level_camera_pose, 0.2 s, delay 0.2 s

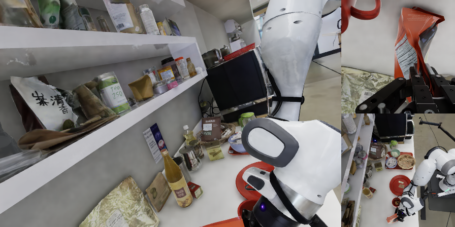R 7 444 294, -69 72 4, 0 6 -100, 11. Camera 548, -8 21 97, 93 36 0
R502611323431572504500506400011

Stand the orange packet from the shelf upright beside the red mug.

R502611324430572504500506400064
